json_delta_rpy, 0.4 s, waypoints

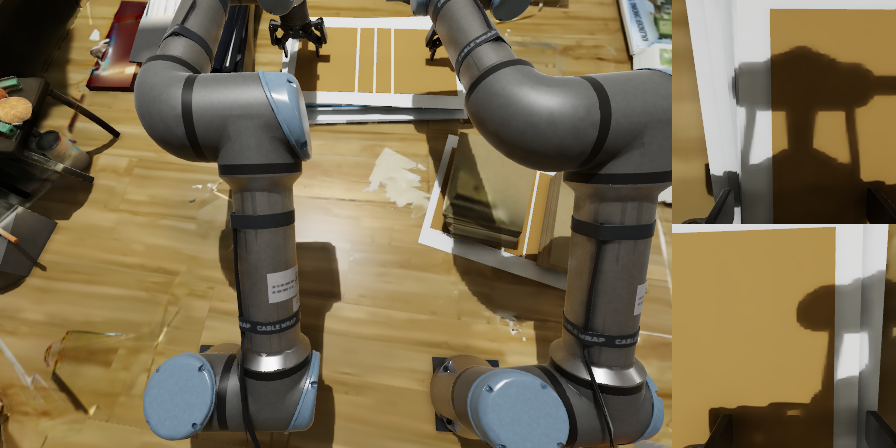R 845 -255 51, 0 6 -100, -2 -100 -6, 88. L 853 153 52, 0 -6 -100, -2 -100 6, 88. Camera 82 4 753, 35 4 -94, 5 -100 -3

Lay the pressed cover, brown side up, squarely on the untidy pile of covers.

{"right": {"position": {"x": -0.3, "y": -7.5, "z": 64.7}, "rotation": {"roll": 0.0, "pitch": -0.1, "yaw": 0.0}}, "left": {"position": {"x": -0.2, "y": 8.1, "z": 63.2}, "rotation": {"roll": 0.0, "pitch": -0.1, "yaw": 0.1}}}
